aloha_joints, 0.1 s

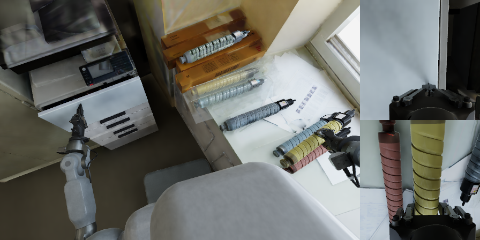R joints -4 -70 -41 132 -8 25 -43, 152 -584 133, 35 -31 -88, 92 30 26, 47. L joints 67 -59 -40 -99 -120 12 -10, 600 374 41, 99 -10 -7, 7 -1 100, 0. Camera 113 3 839, 34 -9 -94, -26 -97 0
[1.168, -1.022, -0.699, -1.724, -2.099, 0.205, -0.173, 0.00, -0.065, -1.227, -0.720, 2.298, -0.141, 0.434, -0.756, 0.53]

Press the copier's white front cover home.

[1.164, -1.021, -0.695, -1.717, -2.099, 0.203, -0.184, 0.00, -0.053, -1.258, -0.769, 2.278, -0.195, 0.465, -0.771, 0.03]
